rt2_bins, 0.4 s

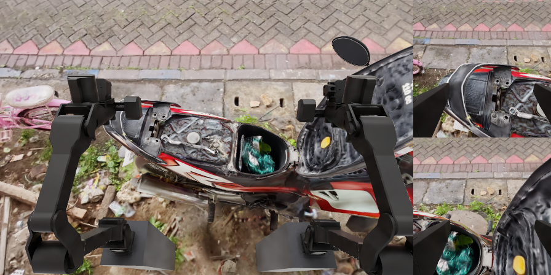R 353 -314 287, 76 -2 -65, -2 -100 1, 86. L 358 304 297, 78 -2 -63, -1 -100 2, 86. Camera -97 16 881, 50 2 -87, 1 -100 -2

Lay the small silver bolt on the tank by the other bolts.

0 128 128 128 128 128 128 0 130 122 116 140 140 103 173
